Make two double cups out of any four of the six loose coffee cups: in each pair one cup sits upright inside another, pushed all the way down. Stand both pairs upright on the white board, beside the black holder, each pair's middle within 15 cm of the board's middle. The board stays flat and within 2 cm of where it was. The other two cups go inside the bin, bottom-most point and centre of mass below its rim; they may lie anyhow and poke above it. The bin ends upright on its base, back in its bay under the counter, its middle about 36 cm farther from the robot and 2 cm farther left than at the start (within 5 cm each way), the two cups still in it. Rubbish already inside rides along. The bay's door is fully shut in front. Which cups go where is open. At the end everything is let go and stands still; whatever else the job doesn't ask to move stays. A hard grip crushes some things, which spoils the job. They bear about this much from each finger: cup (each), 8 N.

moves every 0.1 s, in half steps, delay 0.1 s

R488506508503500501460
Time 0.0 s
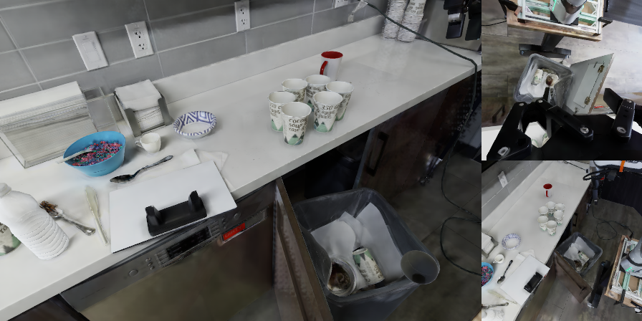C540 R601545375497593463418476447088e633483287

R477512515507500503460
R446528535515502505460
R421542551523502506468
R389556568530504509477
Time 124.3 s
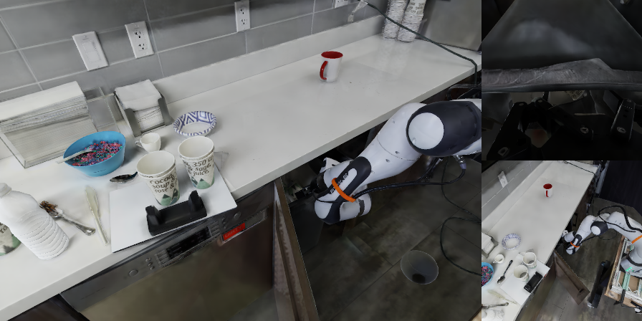C540 R553711439468580551414499448088e605578356

R531506475
R531506475
R529506474
R521506474
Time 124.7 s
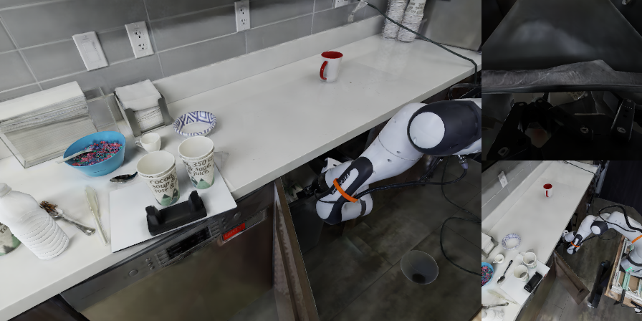C540 R554710440468579552415500448088e605577356

R513508472493498497500
R507510471493498497500
R506512472493498497500
R506514472494498499500
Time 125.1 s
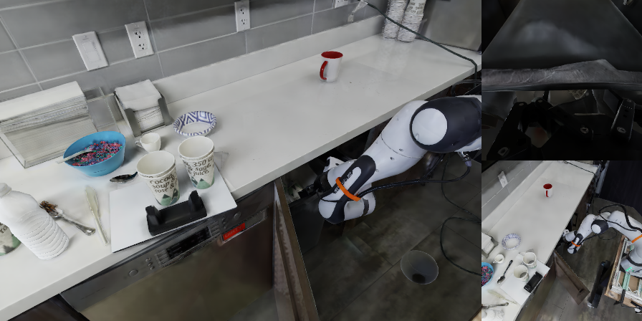C540 R556709439468579552415500448088e606576357

R505516475
R505516475
R505516475493500497500
R505516475495500496500
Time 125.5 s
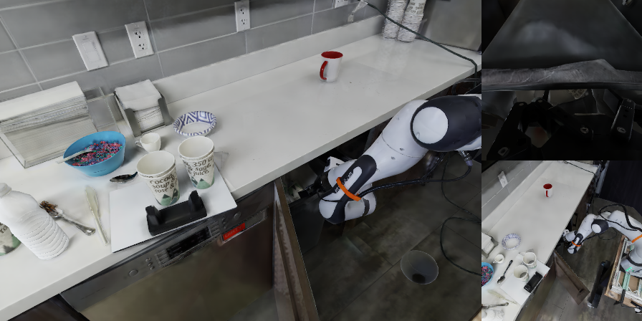C540 R556709439468579552415500448088e607576357

R506518477495500496500
R505518478495500496500
R504518481
R505518482
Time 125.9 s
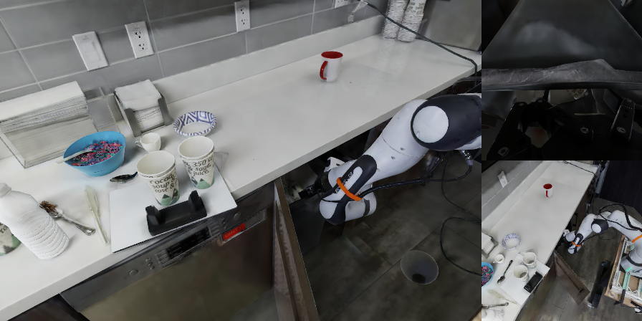C540 R556709438468579552415500448088e607575357

R505518482
R505518482
R509520477
R513522472
R514524470
R517526467
R520528465495500496500
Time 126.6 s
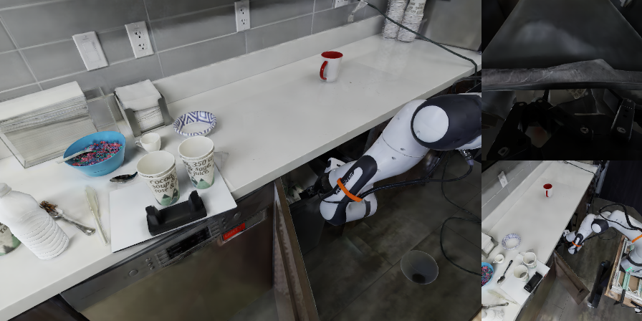C540 R556709437468579552415500448088e607575357

R522530464493500497500
R521530467493500497500
R521530470492500495500
R519530474492500495500
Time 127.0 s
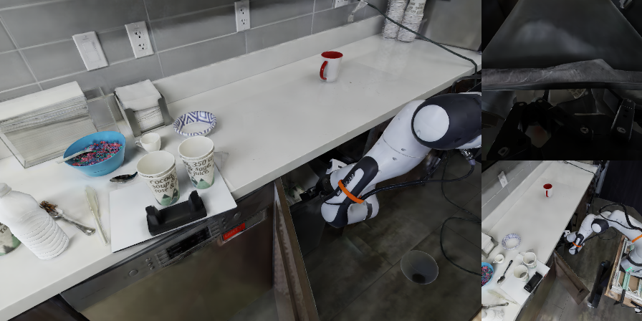C540 R556709436468579553415500448088e607575357

R517530475492500495500
R518530476492500495500
R516530477493500497500
R516530477493500497500
R516530477493500497500
R510520486493500497500
R504508495493500497500
R502492499492500495500
R499476503492500495500
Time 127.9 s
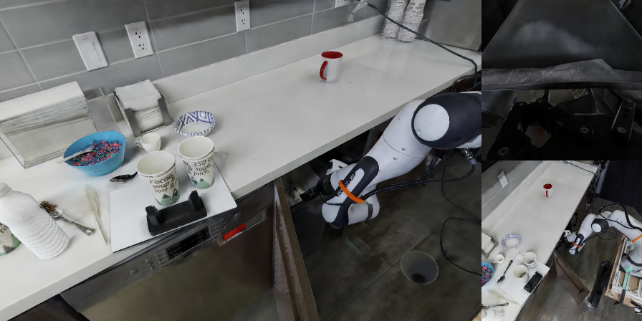C540 R557709436468579552415500447088e607574357

R506456491490500495500
R515438483491502494500
R533440459486502490500
R550448441482504488500
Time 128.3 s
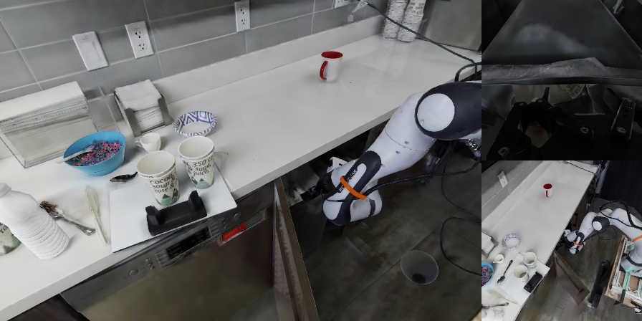C540 R557705432468581549416500446088e607568358

R573456407474504481500
R590460379467504479500
R596450365463504476500
R594440362462506475500
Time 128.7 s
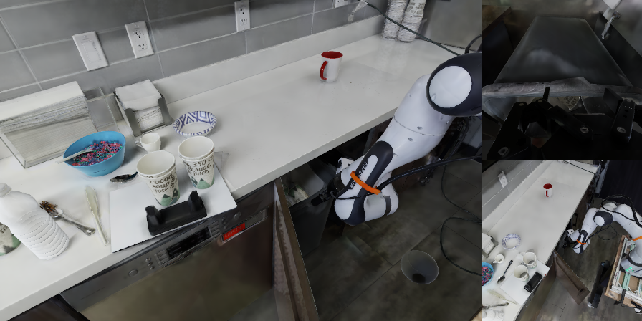C540 R566702417474589538416499445088e608554357

R575412377467512479460
R556388392474516481460
R524354413478524485460
R501328428483530489460
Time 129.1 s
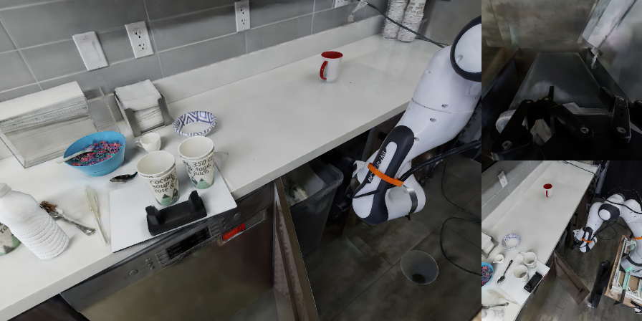C540 R578694396484596522415498448071e608535352

R482302440487536492460
R471286445490538492460
R465278446491540494460
R458278446492540498460
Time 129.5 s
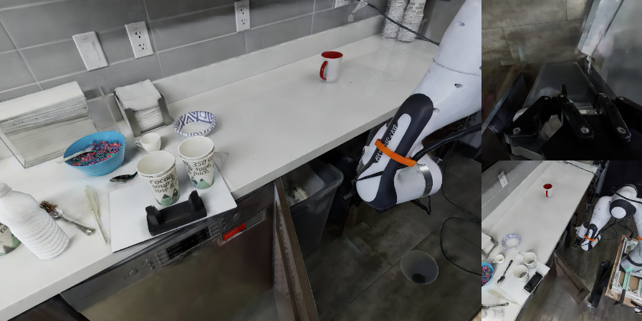C540 R579671385493599516409500459035e603511334

R458330461495532503469
R446342454493534504477
R442348452492536503487
R423354445494538499500
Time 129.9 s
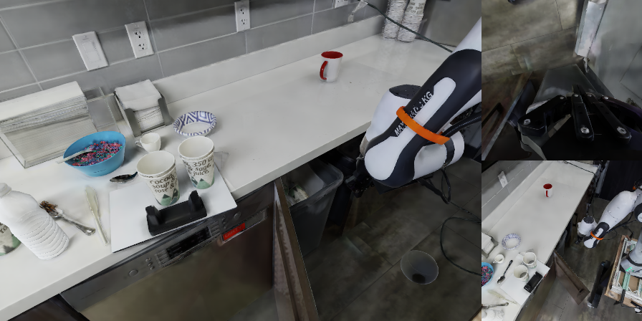C540 R575647376498599512404501473002e605492309

R402354435496538498500
R380374426500540493500
R367392424503540486500
R345420424506540480500
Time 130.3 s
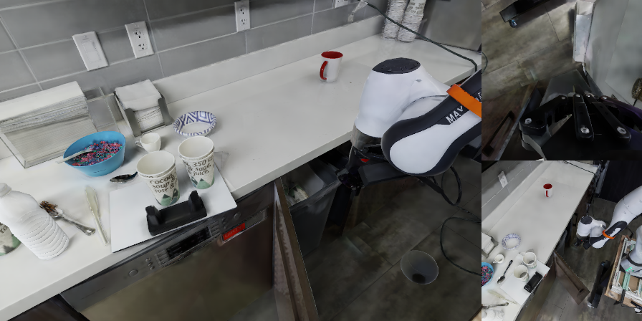C540 R565631362505600507401506488000e616485296

R326440427508538476500
R310460426510538475500
R300474425509538473500
R296486426509538473500
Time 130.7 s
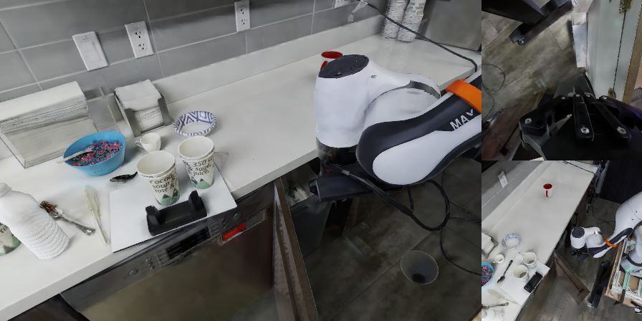C540 R546624346518598506402518504000e613485292

R295494424507536474500
R310508433506534477500
R327522441505534478500
R356548458503526486500
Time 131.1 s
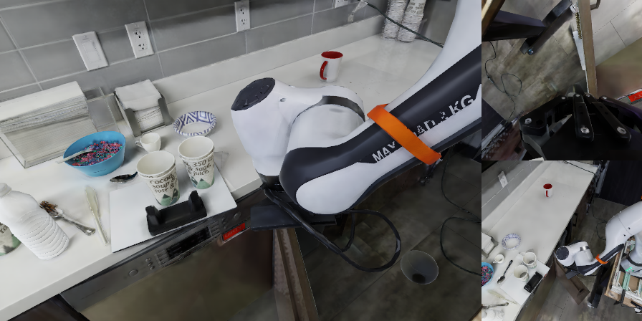C540 R526624333532594505407531519000e595492291

R377572468502520492500
R404608481501514497500
R423634488502510499500
R431662493502508503500
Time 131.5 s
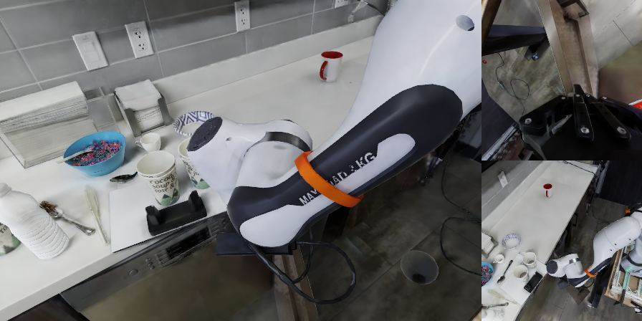C540 R517636328540592503411538525000e580502291

R432684494502508506500
R433696496501508509500
R433702496501508509500
R500500500500500500500
